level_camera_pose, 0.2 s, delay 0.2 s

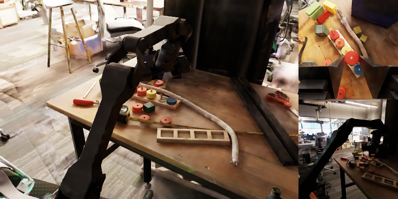R 33 433 890, -20 88 43, 91 0 42, 33. Camera 519, 0 50 87, 100 0 0
R508608473480588543591500542033

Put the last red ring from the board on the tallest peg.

R503603476484588545594501533026
